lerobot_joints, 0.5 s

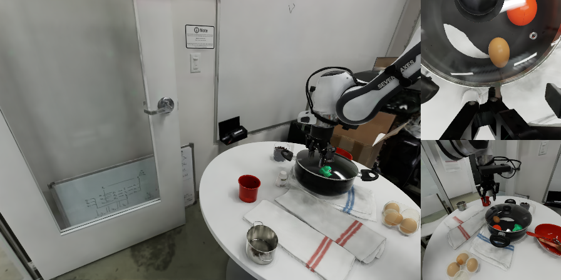R joints -16 50 15 -99 -28 143 -53, 631 -25 166, -7 -8 -99, -93 36 3, 51. Camera 329 717 612, 72 -52 -46, -58 -81 1
{"j1.pos": -16.2, "j2.pos": 50.3, "j3.pos": 15.4, "j4.pos": -99.5, "j5.pos": -27.7, "j6.pos": 142.9, "j7.pos": -53.3, "grip.pos": 61}

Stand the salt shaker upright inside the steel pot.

{"j1.pos": -13.9, "j2.pos": 68.9, "j3.pos": 21.8, "j4.pos": -68.2, "j5.pos": -27.3, "j6.pos": 132.8, "j7.pos": -77.4, "grip.pos": 69}
